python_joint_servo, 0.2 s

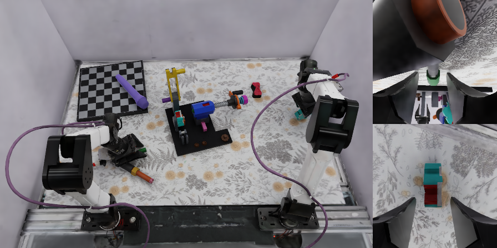R joints -12 119 92 -48 26 58, 419 -443 66, 14 -48 -87, -96 -29 1, 51. L joints 0 92 41 -34 17 -111, 264 223 14, 9 -30 -95, 94 34 -2, 43. Camera -181 24 963, 51 2 -86, 0 -100 -2
right.servo_j([-0.211, 2.082, 1.608, -0.840, 0.449, 1.011])
right.gripper.move(0.051)
left.servo_j([0.002, 1.605, 0.714, -0.588, 0.302, -1.937])
left.gripper.move(0.043)

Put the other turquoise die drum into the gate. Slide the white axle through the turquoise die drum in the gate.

right.servo_j([-0.207, 2.077, 1.598, -0.831, 0.451, 1.012])
right.gripper.move(0.050)
left.servo_j([0.002, 1.602, 0.716, -0.585, 0.308, -1.937])
